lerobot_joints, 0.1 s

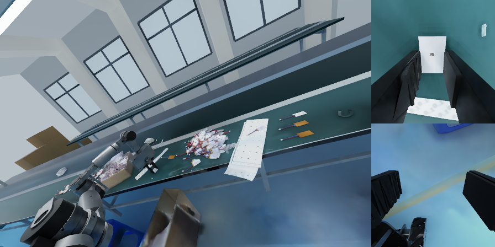R joints 119 -90 -59 -79 11 52 -10, 495 -391 -381, 27 2 -96, 2 -100 -2, 72. L joints -47 -17 1 -82 -88 92 91, 603 745 15, 1 0 -100, -100 3 -1, 26. Base. Head 41 34. Camera 359 15 517, 63 65 -42, 49 -76 -43
{"right_j1.pos": 118.8, "right_j2.pos": -90.0, "right_j3.pos": -59.5, "right_j4.pos": -79.3, "right_j5.pos": 11.4, "right_j6.pos": 51.6, "right_j7.pos": -10.3, "right_grip.pos": 100, "left_j1.pos": -46.8, "left_j2.pos": -16.8, "left_j3.pos": 0.7, "left_j4.pos": -82.3, "left_j5.pos": -88.3, "left_j6.pos": 92.4, "left_j7.pos": 90.8, "left_grip.pos": 36, "forward.pos": 0.0, "left.pos": 0.0, "turn_left.pos": 0.0, "pan.pos": 41.3, "tilt.pos": 34.4}

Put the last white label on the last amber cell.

{"right_j1.pos": 118.8, "right_j2.pos": -90.0, "right_j3.pos": -59.5, "right_j4.pos": -79.3, "right_j5.pos": 11.4, "right_j6.pos": 51.6, "right_j7.pos": -10.3, "right_grip.pos": 100, "left_j1.pos": -47.0, "left_j2.pos": -16.4, "left_j3.pos": -1.3, "left_j4.pos": -82.1, "left_j5.pos": -87.9, "left_j6.pos": 94.8, "left_j7.pos": 90.8, "left_grip.pos": 34, "forward.pos": 0.0, "left.pos": 0.0, "turn_left.pos": 0.0, "pan.pos": 41.2, "tilt.pos": 34.4}
